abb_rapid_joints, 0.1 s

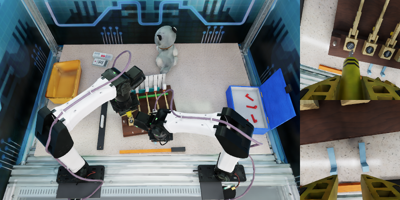R joints 65 99 64 -54 11 64, 153 -42 59, 18 -5 -98, 2 -100 6, 23. L joints -42 94 86 -77 1 -66, 224 96 173, 4 -6 -100, 40 -92 7, 21. Camera -173 7 956, 50 0 -87, -1 -100 0
T_ROB_R: MoveAbsJ [65.4,98.6,64.4,-54.0,10.7,64.1], vmax, fine, tool0;
T_ROB_R: g_MoveTo 23.3;
T_ROB_L: MoveAbsJ [-42.1,93.8,85.7,-77.4,1.5,-66.1], vmax, fine, tool0;
T_ROB_L: g_MoveTo 20.6;

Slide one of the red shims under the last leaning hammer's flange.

T_ROB_R: MoveAbsJ [59.9,94.4,62.1,-58.0,12.1,72.5], vmax, fine, tool0;
T_ROB_R: g_MoveTo 28.0;
T_ROB_L: MoveAbsJ [-42.6,95.8,85.2,-77.0,0.5,-67.9], vmax, fine, tool0;
T_ROB_L: g_MoveTo 0.0;
